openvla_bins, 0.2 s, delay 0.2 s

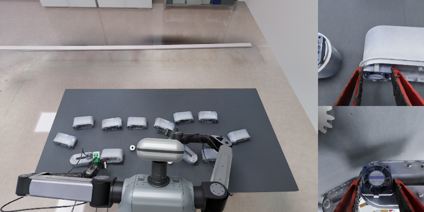R 85 197 1348, -17 0 99, -91 -40 -15, 38. L -383 367 1228, 3 -15 99, 100 -7 -4, 38. Camera 1303, 2 -57 -82

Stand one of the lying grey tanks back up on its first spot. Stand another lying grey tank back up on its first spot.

132 128 124 128 126 157 0 128 126 126 114 130 125 0
